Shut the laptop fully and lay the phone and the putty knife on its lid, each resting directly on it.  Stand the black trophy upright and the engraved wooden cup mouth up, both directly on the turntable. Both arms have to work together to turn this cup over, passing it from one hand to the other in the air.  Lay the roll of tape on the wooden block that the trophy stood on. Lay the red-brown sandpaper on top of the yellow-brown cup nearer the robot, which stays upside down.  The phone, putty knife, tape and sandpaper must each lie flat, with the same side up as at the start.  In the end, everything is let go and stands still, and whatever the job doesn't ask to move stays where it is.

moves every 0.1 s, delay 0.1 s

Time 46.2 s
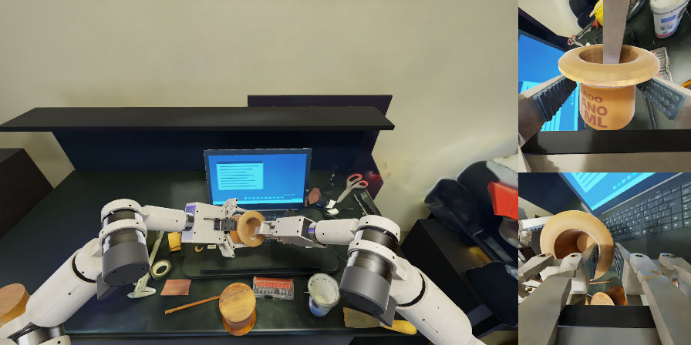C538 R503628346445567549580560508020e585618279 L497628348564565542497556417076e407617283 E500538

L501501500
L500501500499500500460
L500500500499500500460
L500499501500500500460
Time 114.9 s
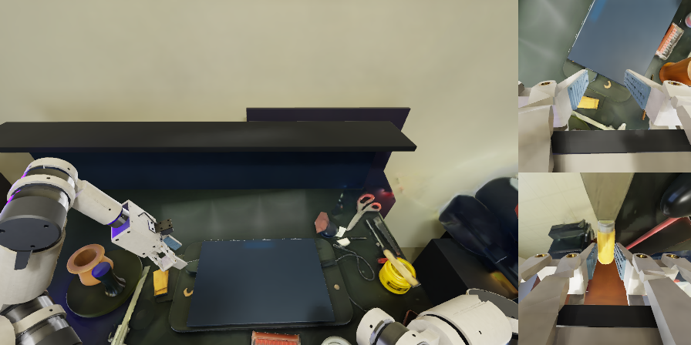C538 R585652264561579489517500599023e596606283 L448626324534592517547499412050e396605284 E500538

hold
hold
hold
R500499499500502500490e502500500
R499497496500506502490e506500500
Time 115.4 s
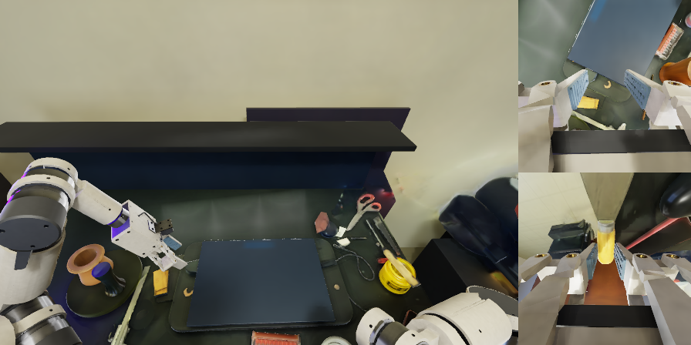C538 R584652264560579489518500598023e597606284 L448626324534592517547499412050e396605284 E500538

R498494494501511505490e512500500
R498490492501517508490e517500500
R497487491501521509490e521501500
R496484492502523510490e522501499
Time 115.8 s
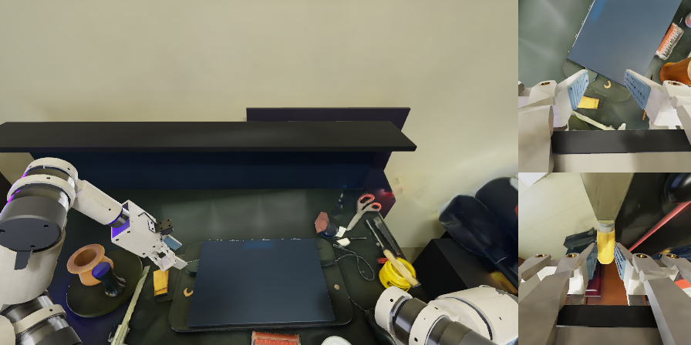C538 R584648261548585477541502591023e603606284 L448626324534592517547499412050e396605284 E500538

R497481493502525511490e524501498
R498480494501526510490e525501497
R498480495501526510490e524501496
R500480496502525510490e524501495
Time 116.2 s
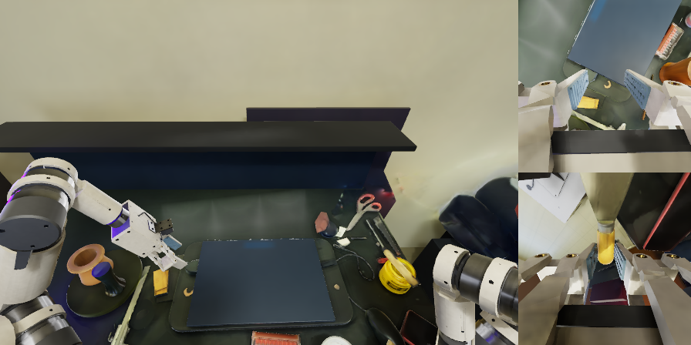C538 R582639258522591465572509569023e613606283 L448626324534592517547499412050e396605284 E500538

R501481497502523509490e522501495
R501483498501520507490e518500495
R502486499501516506490e515500496
R502490499501512505490e511501496
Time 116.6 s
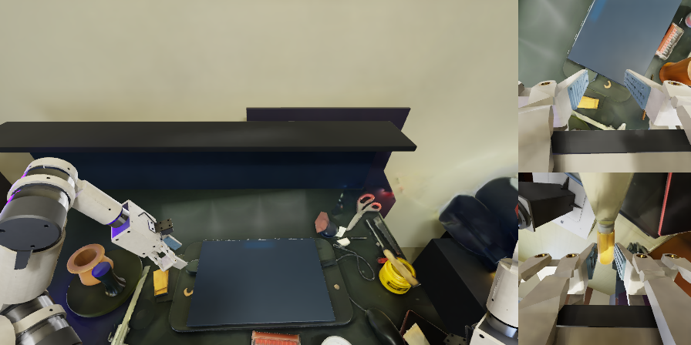C538 R583633257502593463587516547023e621606281 L448626324534592517547499412050e396605284 E500538

R501495499500507502490e506501497
R501498500e502500499
hold
hold
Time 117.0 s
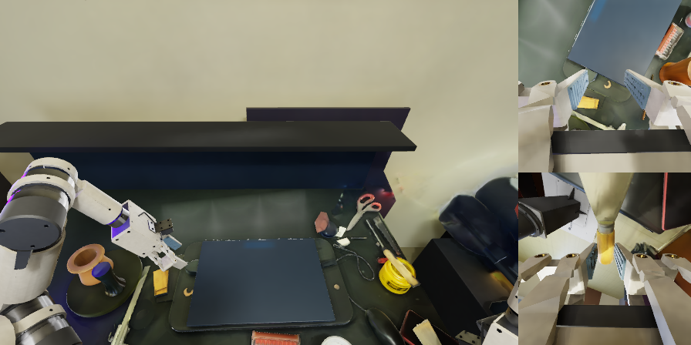C538 R584631257496593464590519539023e623607280 L448626324534592517547499412050e396605284 E500538

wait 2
R495499500499503501490e499501500
R481498502496510502490e495502500
R464497505493518503490e489504501
R449496510490525504490e484506501
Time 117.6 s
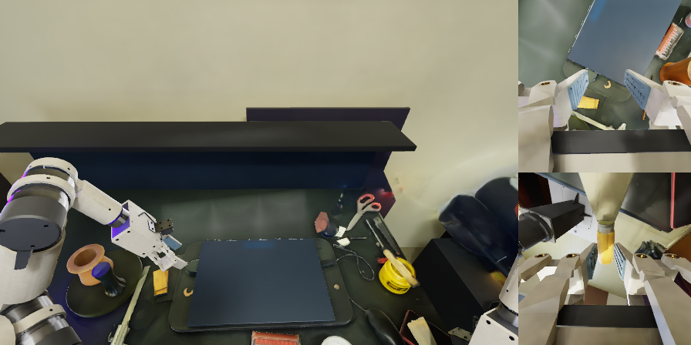C538 R575630258487591460594523523023e620608280 L448626324534592517547499411050e396605284 E500538

R437496517487531504490e480507500
R429498526485536502490e477508500
R426503536485539501490e474508499
R426509545485541499490e472509498
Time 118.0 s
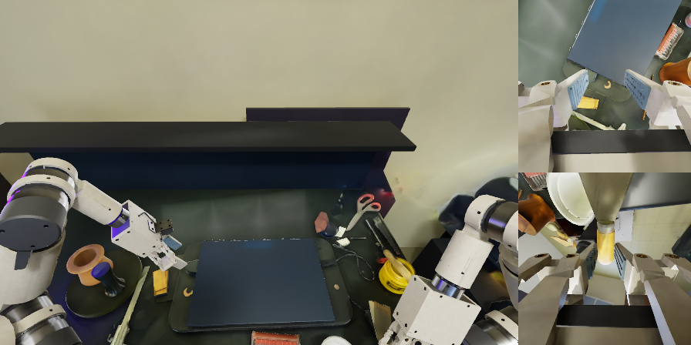C538 R548629267463582456592527473023e612610280 L448626324534592517547499412050e396605284 E500538

R431515551485541497490e471508497
R439522554487539497490e472507496
R449528554489536496490e473507495
R460531550491532495490e474505495
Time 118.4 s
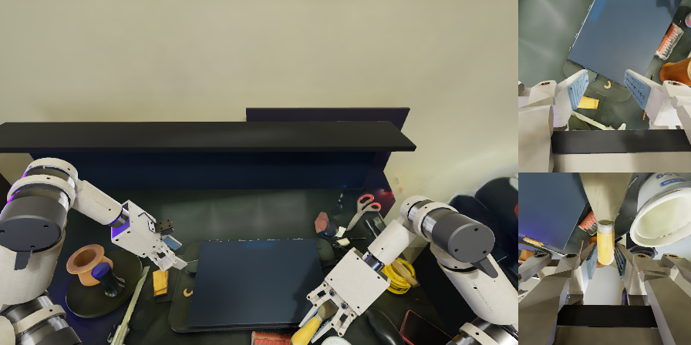C538 R516638293441576472553510415023e600614278 L448626324534592517547499412050e396605284 E500538

R469530543493527495490e477504495
R478527535495521495490e481502496
R487520524497515496490e487502496
R493511513499509498490e493502497
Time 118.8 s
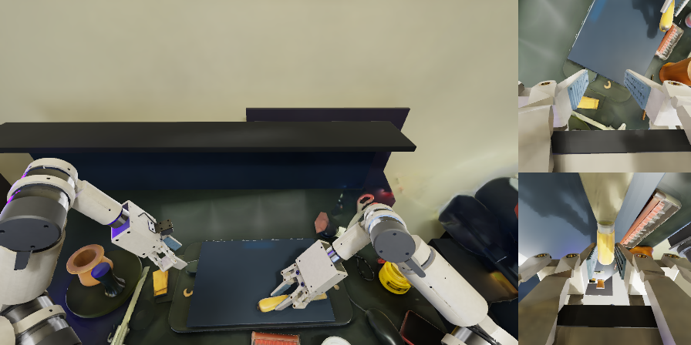C538 R506649308440578486524501403023e592615276 L448626324534592517547499412050e396605284 E500538

R497504504e498501498
hold
hold
hold
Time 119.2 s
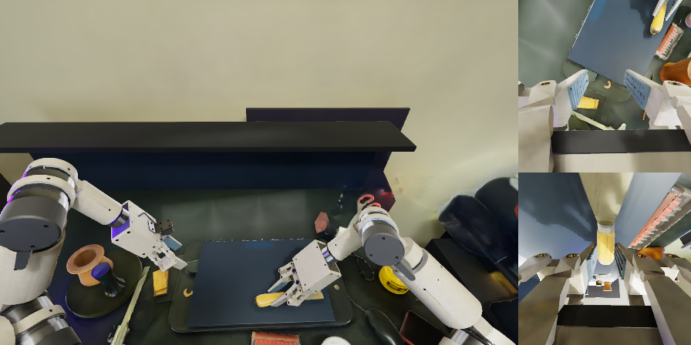C538 R505651310440579489519500402023e590615275 L448626324534592517547499412050e396605284 E500538

hold
R500501500
R500502499
R500503499
R500503499
R500502499
R500502499500499500490
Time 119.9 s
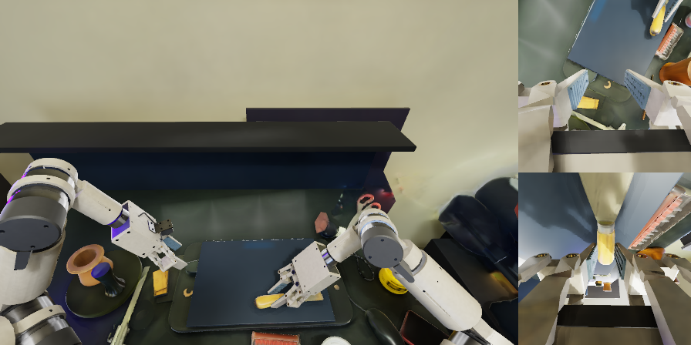C538 R505652309440579488519500402023e590616275 L448626324534592517547499412050e396605284 E500538

R500502500
R500502500
R500502500
R500502500
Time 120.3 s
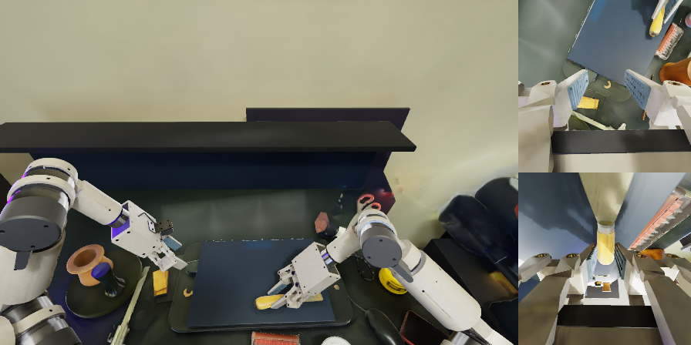C538 R505652309440579488520500402023e590616275 L448626324534592517547499412050e396605284 E500538

R500502500e496503496
R500502500e495503496
R499502499
R500503500
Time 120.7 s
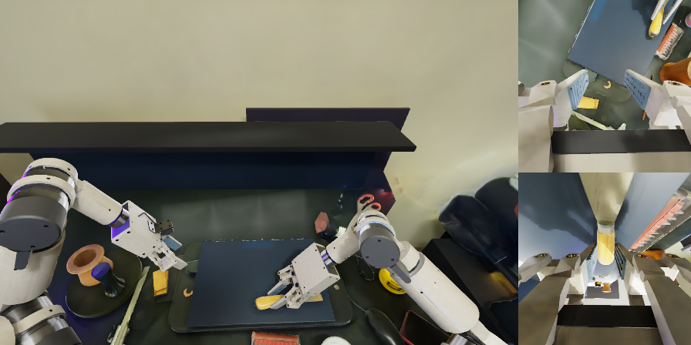C538 R505653309440579488520500402023e589617274 L448626324534592517547499412050e396605284 E500538

R500502500
R500502500
R500502500
R500500500
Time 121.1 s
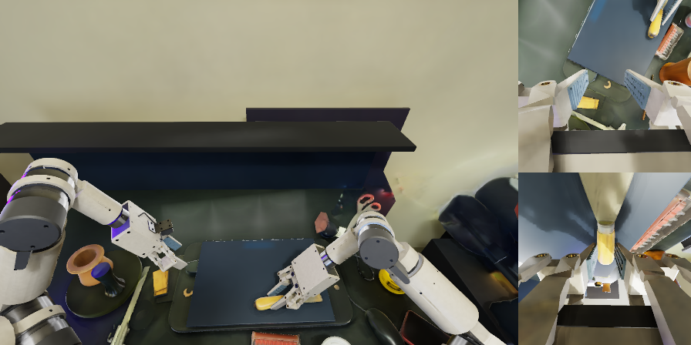C538 R505654309440579488520500402023e589617273 L448626324534592517547499412050e396605284 E500538

hold
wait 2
R500501500500500500524
R500500500500500500524
R500500500500500500521
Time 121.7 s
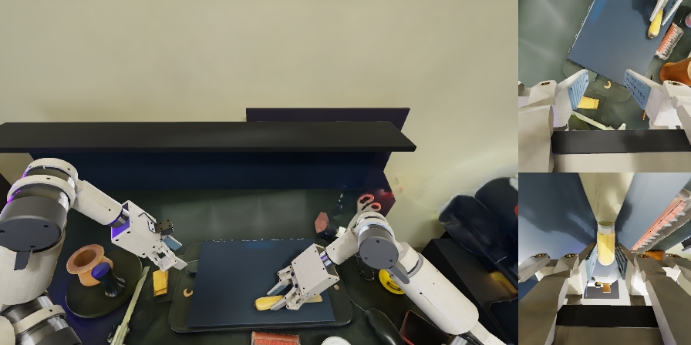C538 R505654309440579488520500402041e589617273 L448626324534592517547499412050e396605284 E500538

R500500500500500500505
hold
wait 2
R500486500
R500472500
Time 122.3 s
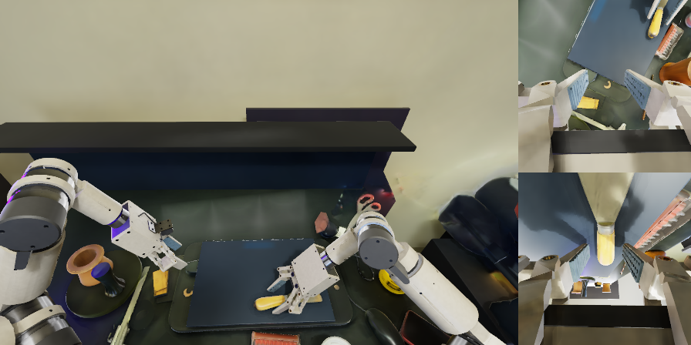C538 R505652309440579488519500402046e589616275 L448626324534592517547499412050e396605284 E500538

R499469501
R499469501
R500482501
R500497501
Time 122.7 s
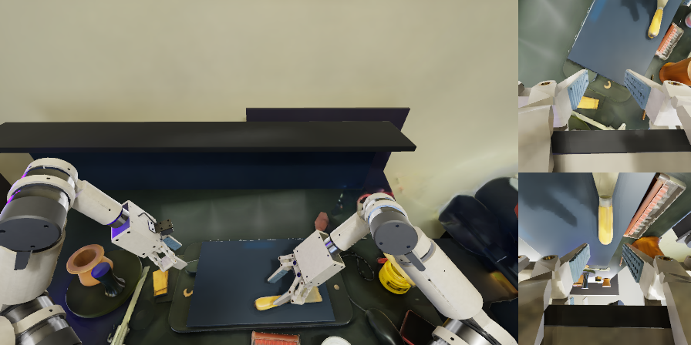C538 R505641309440579488520500402046e588612278 L448626323534592517547499412050e396605284 E500538

hold
hold
R509503498500498500500e506502500
R534509493499494498500e521504500
R564515486497489497500e538506499
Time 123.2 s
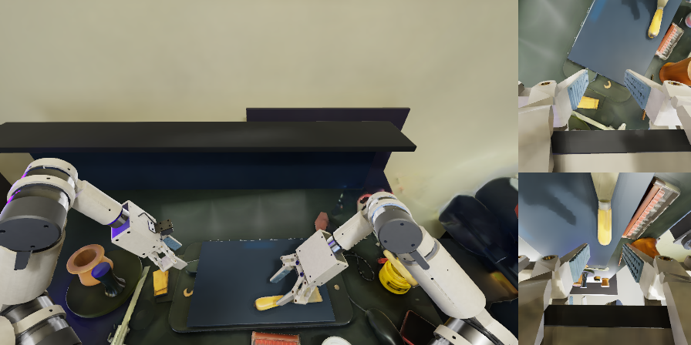C538 R512642308442580485524499403046e594613278 L448626323534592517547499412050e396605284 E500538

R586516479497484497500e553507495
R599511471497481498500e561505490
R606504462498479500500e565502484
R601498458499478502500e563499479
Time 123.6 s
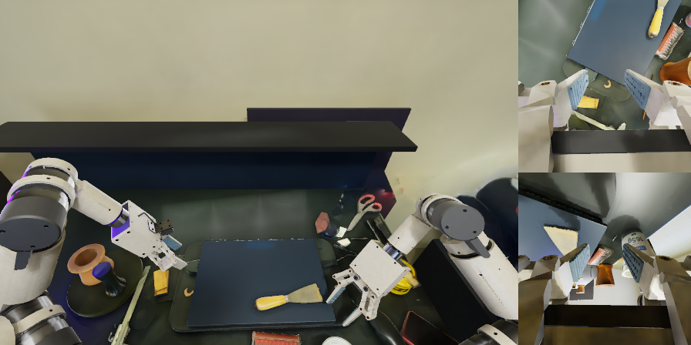C538 R554646295451580465552495415046e616614275 L448626323534592517547499412050e396605284 E500538

R589495460499480502500e554495479
R567493468500485502500e540494481
R539494480501492501500e524496487
R514498493e509499495
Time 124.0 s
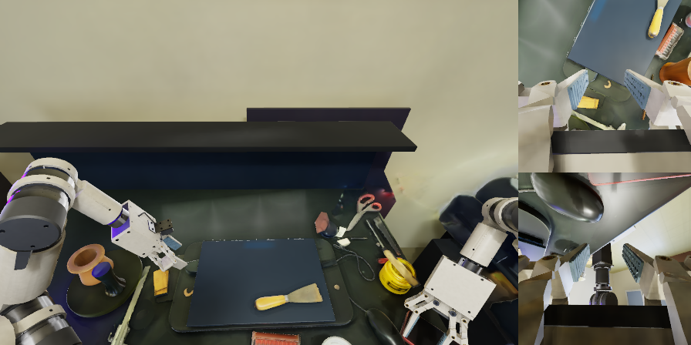C538 R582644282458579454570496429046e634613268 L448626324534592517546499411050e396605284 E500538

hold
hold
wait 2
R507509496501500500500e506503491
R524529488506499498500e519509471
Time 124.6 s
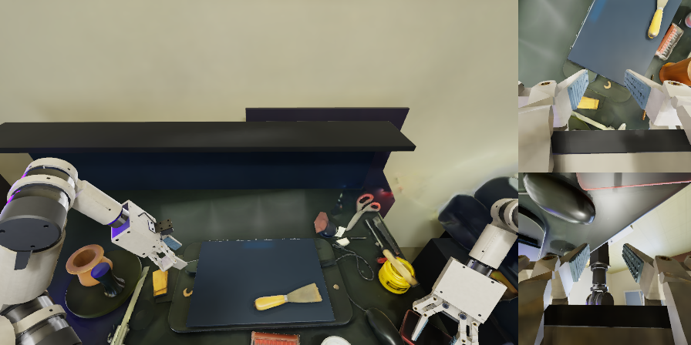C538 R585645281459579455571497430046e638614264 L448626323534592517547499412050e396605284 E500538

R537541481509497496500e527510456
R532532481506497496500e521505464
R515513490502499497500e509501484
R503502498
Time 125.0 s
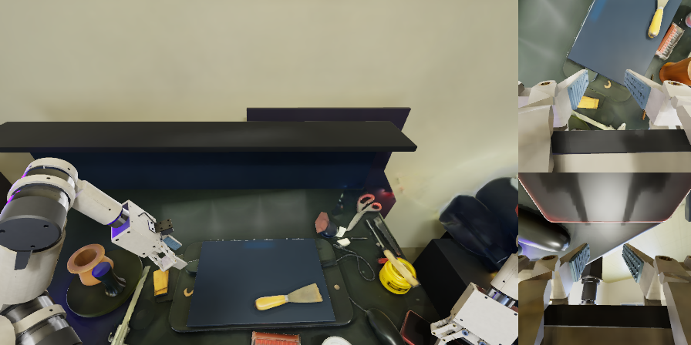C538 R597658275464585462573500432046e645616253 L449626324534592517546499411050e396605284 E500538

hold
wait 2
R499506501500499501500
R498512502
R498514501499499500500
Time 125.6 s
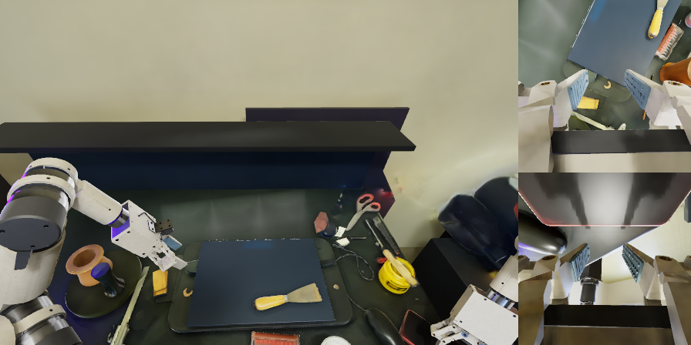C538 R596660276464585461574501433046e645617252 L448626323534592517547499411050e396605284 E500538

R499513501
R499513501500498500500
R499512501
R503506505e503496503
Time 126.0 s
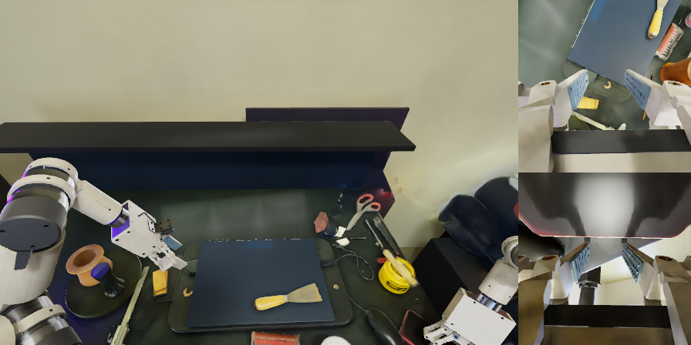C538 R596666276465585460575500434046e644617252 L448626323534592517547499411050e396605284 E500538

R507501509e504493506
R510500510
R510500510
R509500510
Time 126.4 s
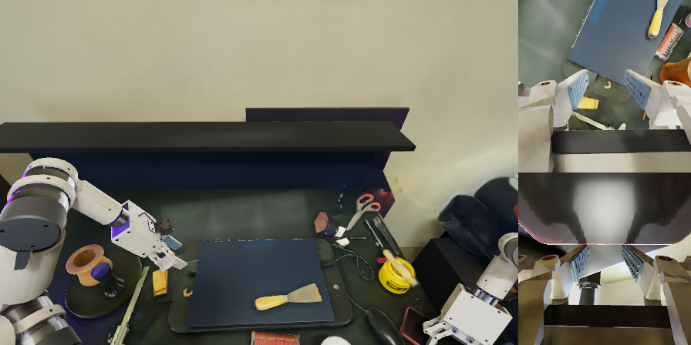C538 R599666280465585460575500434046e645615254 L448626323534592517547499411050e396605284 E500538

R509500511
R504480505
R499460499
R499455500
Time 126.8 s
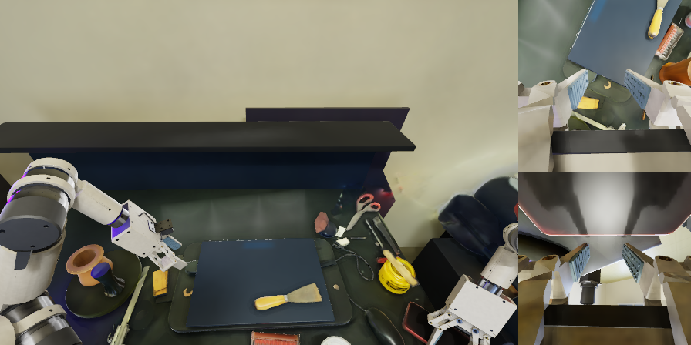C538 R601660282465584460575500434046e645613257 L448626323534592517547499411050e396605284 E500538

R499455500
R499475501
R500494502e506493502
Re505495499
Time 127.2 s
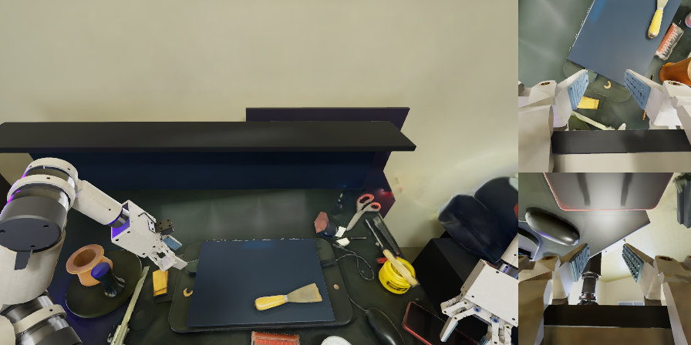C538 R601646282465585460575500434046e647609262 L448626323534592517547499412050e396605284 E500538

hold
hold
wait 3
R498501498499502501500e500502498
R492503495496507504500e500507491
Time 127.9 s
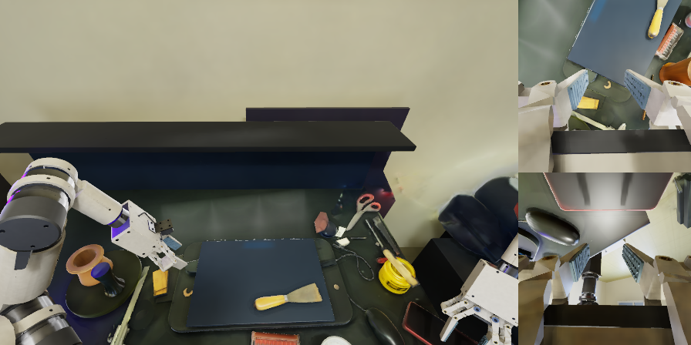C538 R601646282464584460575500433046e648609260 L448626323534592517547499412050e396605284 E500538

R484504491492514508500e501513483
R480505489488521511500e501518473
R479504488484528513500e502521464
R480502489480533515500e502521455
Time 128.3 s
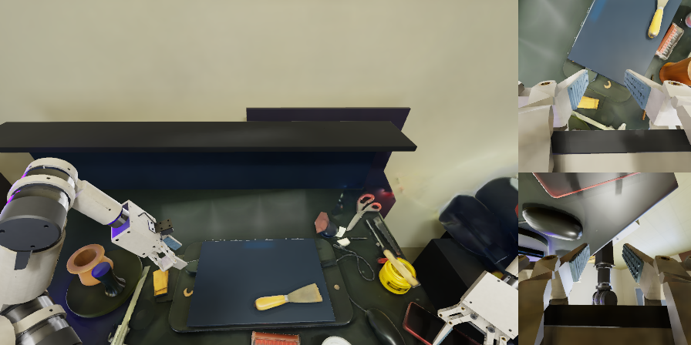C538 R592648278439570462550496414046e648615249 L448626323534592517547499412050e396605284 E500538

R486500492477536515500e501520448
R497499495473539515500e500516443
R508500499471542515500e500511438
R521502502470542514500e499504437
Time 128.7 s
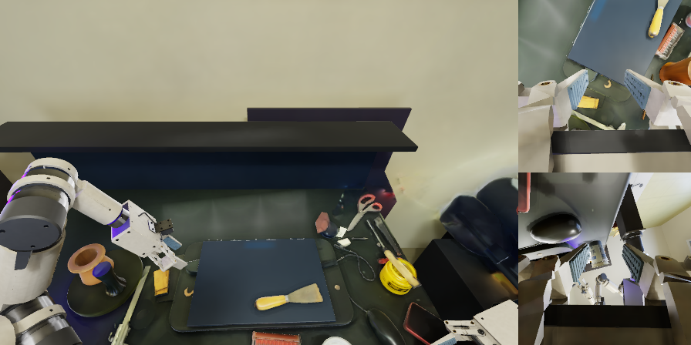C538 R590647276410541487497464407046e649621226 L448626323534592517547499411050e396605284 E500538

R535505502469542514500e499497437
R546507499470540513500e498491441
R555508496472539511500e497487443
R557509492476535509500e497484451
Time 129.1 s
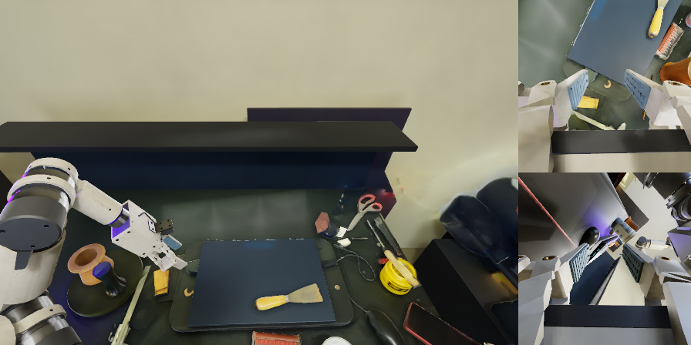C538 R610649278409527532459424449046e649619201 L448626323534592517546499411050e396605284 E500538

R556508488480530508500e497482459
R550506488484525507500e498483469
R539505489489519505500e499486477
R521503492494510502500e499492488
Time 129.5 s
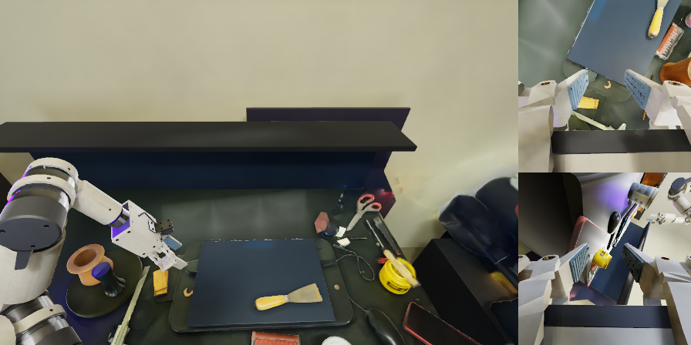C538 R631652273424530558455412486046e648613186 L448626324534592517546499411050e396605284 E500538

R508501497497503501500e500497496
hold
hold
hold
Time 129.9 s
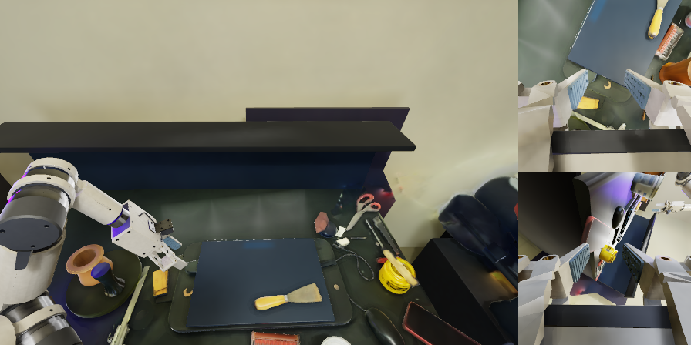C538 R633652273425531559455411490046e647612184 L448626323534592517546499411050e396605284 E500538

hold
R500503503501504504500e492506499
R500511508502515513500e475519497
R499522511502526524500e455530497
R496531508501529530500e445533500
R491532504500526528500e448527503
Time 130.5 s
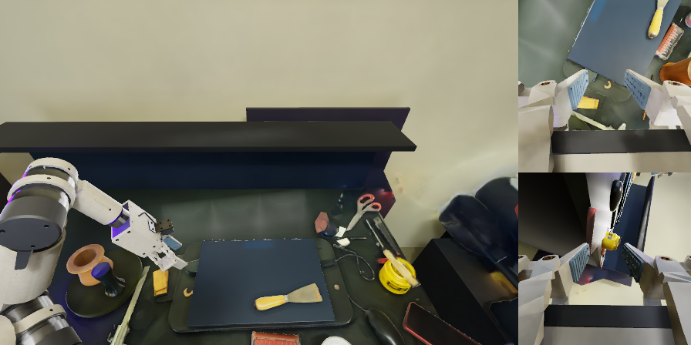C538 R633661276443508582484401499046e634621183 L448626323534592517546499411050e396605284 E500538

R491522501500517518500e465515501
R495509500500506507500e487505501
hold
hold
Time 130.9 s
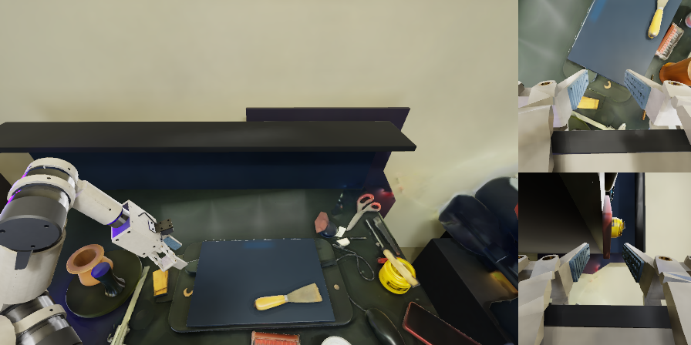C538 R630667277455500589500400500046e622627183 L448626323534592517546499411050e396605284 E500538

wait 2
R498500505
R495500511
R493499512
R493499512
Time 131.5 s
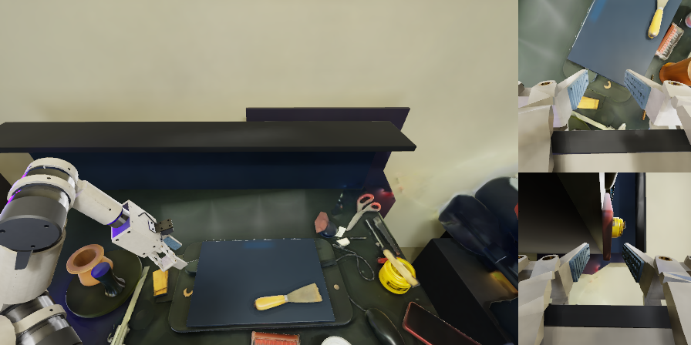C538 R628667280455500589500400500046e621627184 L448626323534592517546499411050e396605284 E500538

R494499512
R494499512
R494500511
R496500506501500500460
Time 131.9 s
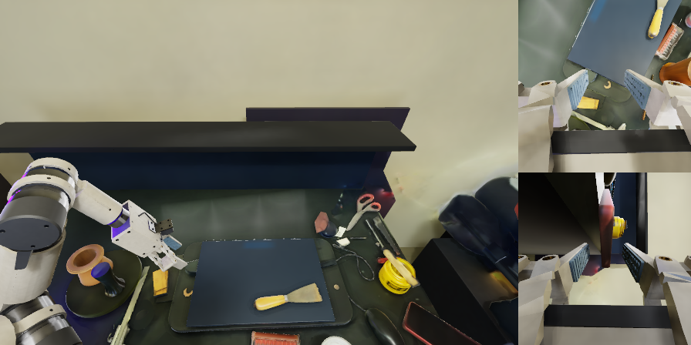C538 R626667285455500589500400500046e620629185 L448626323534592517546499411050e396605284 E500538

R499499502501500500460
R500500500500500500466
R500500500500500500484
R500500500500500500489
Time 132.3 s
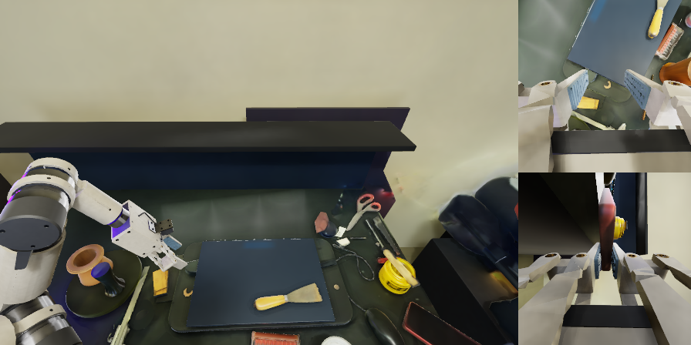C538 R625667286455500589500400500012e619629186 L448626323534592517546499411050e396605284 E500538

R500500500500500500489
R500500500500500500489
R500494500
R500488500
R500468500
R500449500
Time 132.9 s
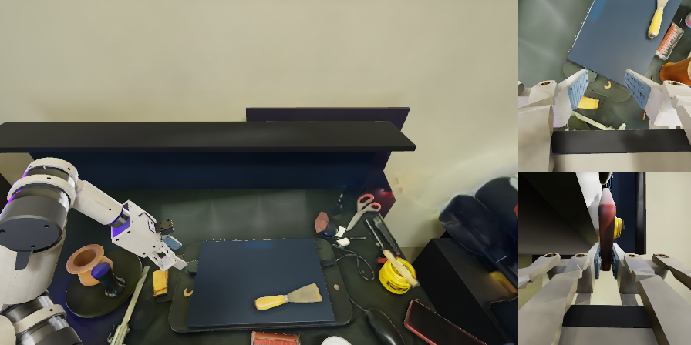C538 R626659286456500590500400500012e619626181 L448626323534592517547499412050e396605284 E500538

R498445498
R498445498
R499471499
R499495499
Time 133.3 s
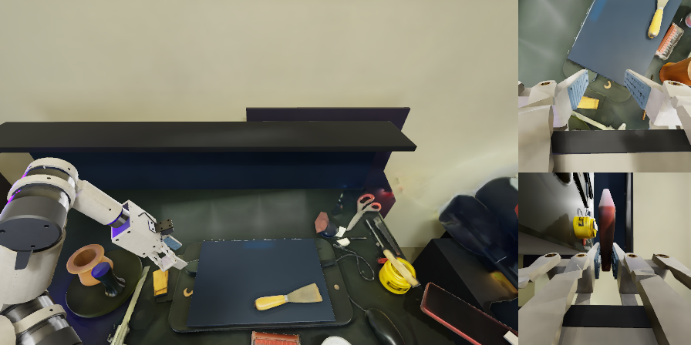C538 R626640286456500590500400500012e618620173 L448626323534592517546499411050e396605284 E500538

hold
hold
R491503505499498502490e498504504
R467509519498493506490e496514516
R438512534497486509490e493524532
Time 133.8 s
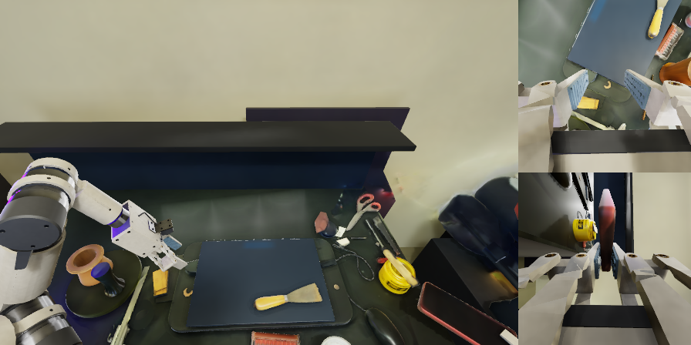C538 R619641289451500587504400502012e617623177 L448626323534592517546499411050e396605284 E500538

R415510545497480511490e491531547
R404503548497477509490e489531557
R405496543497476505490e488526559
R413490537498478502490e489519557
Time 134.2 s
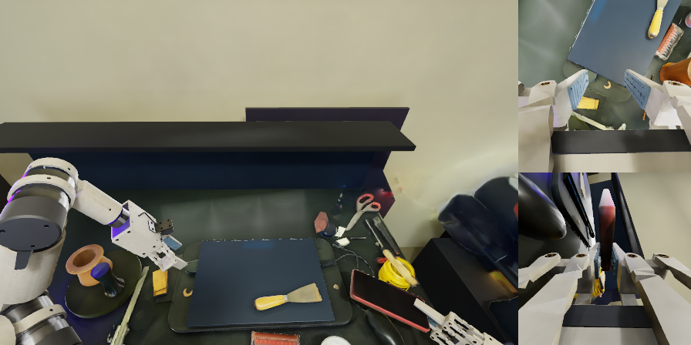C538 R579644308425497566514402512012e612634196 L448626323534592517547499411050e396605284 E500538

R433487527499484500490e491511546
R460491515499491499490e493506528
R486496506500497499490e497502511
R498499501
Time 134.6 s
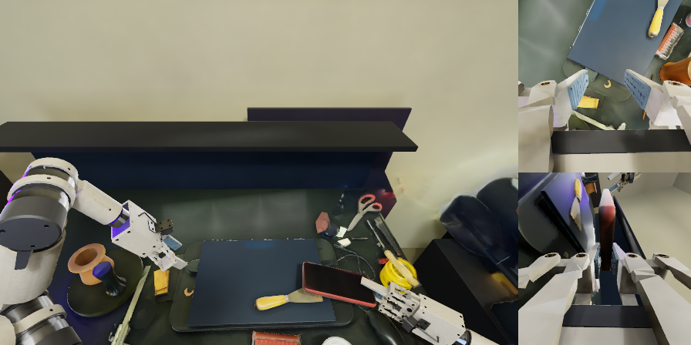C538 R560641315416499554511402516012e609638211 L448626323534592517547499411050e396605284 E500538

hold
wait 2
R492500504500498500490e500501507
R470499513502494500490e497502523
R444497523503489500490e494502542
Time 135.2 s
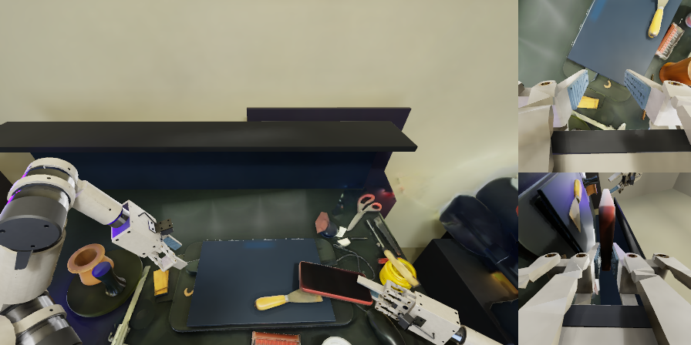C538 R554641317414498550511402515012e608638218 L448626324534592517546499411050e396605284 E500538

R425496527504485497490e492499558
R416497525507482493490e490494566
R415501522508482489490e488486571
R427505519509484486490e488480565
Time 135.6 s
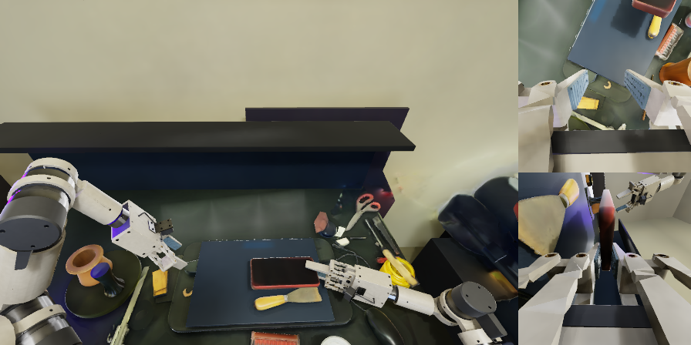C538 R518641327404504527498400507012e604636241 L448626323534592517547499412050e396605284 E500538

R443508516509487485490e489477557
R461510514508491486490e491479543
R480506509505495491490e494486526
R493502504502498497490e497494510
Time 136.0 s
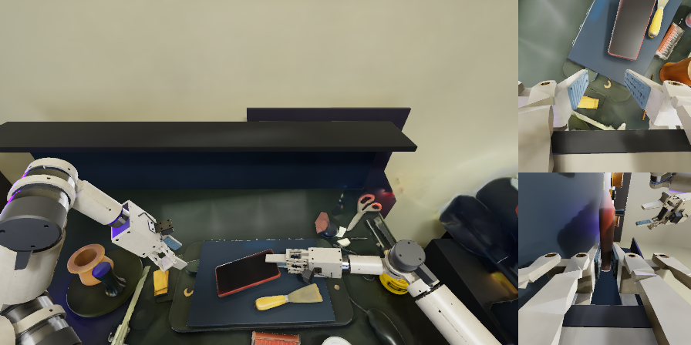C538 R502644332403519515480402495012e600629259 L448626323534592517547499412050e396605284 E500538

hold
hold
hold
hold
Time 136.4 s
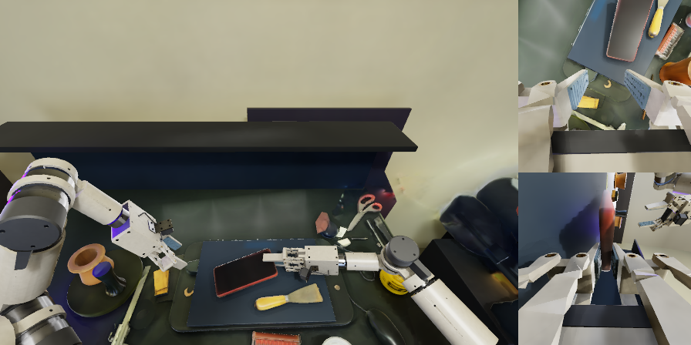C538 R501645333403520514479403494012e599628261 L448626323534592517547499412050e396605284 E500538

R501502500
R501504500
R501505500
R501505500
R501505500
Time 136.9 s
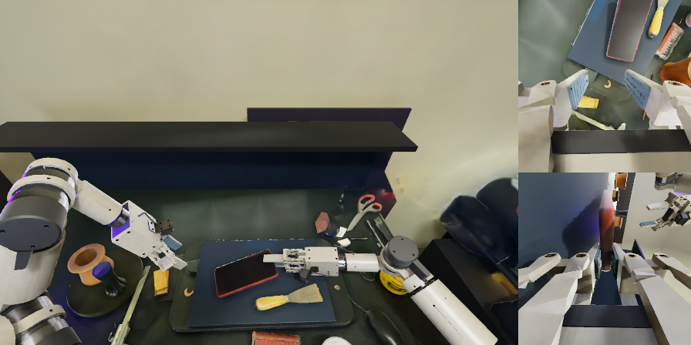C538 R501647333403520514479403494012e599628261 L448626323534592517547499412050e396605284 E500538

R501505500
R501502500500500499515
R500501499500500499515
R500501499500500500513
